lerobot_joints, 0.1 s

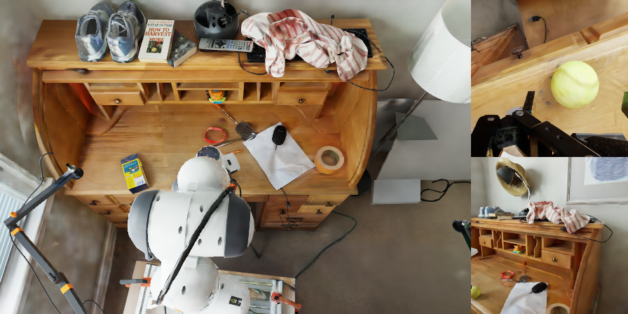R joints -8 2 9 -160 -16 171 31, 412 18 89, 15 -3 -99, 27 96 1, 89. Camera -31 -91 1218, 45 5 -89, 11 -99 0
{"j1.pos": -8.3, "j2.pos": 2.0, "j3.pos": 8.6, "j4.pos": -160.1, "j5.pos": -16.5, "j6.pos": 171.2, "j7.pos": 31.2, "grip.pos": 100}

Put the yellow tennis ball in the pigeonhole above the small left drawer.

{"j1.pos": -4.1, "j2.pos": 12.1, "j3.pos": 1.8, "j4.pos": -156.0, "j5.pos": -26.0, "j6.pos": 177.6, "j7.pos": 38.6, "grip.pos": 100}
